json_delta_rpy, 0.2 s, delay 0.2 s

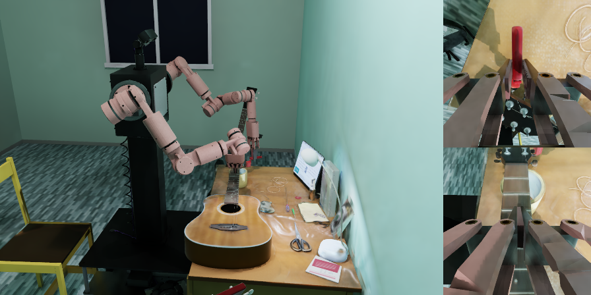R 398 -37 117, -2 64 -77, 100 3 0, 0. L 480 221 93, 8 -12 -99, 52 -84 14, 13. Camera 514 -1777 867, -10 93 -34, 99 10 0

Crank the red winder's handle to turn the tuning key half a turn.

{"right": {"rotation": {"roll": 0.2, "pitch": -0.1, "yaw": 0.0}}, "left": {"position": {"x": -1.7, "y": -1.7, "z": -0.1}, "grip": 0.00}}
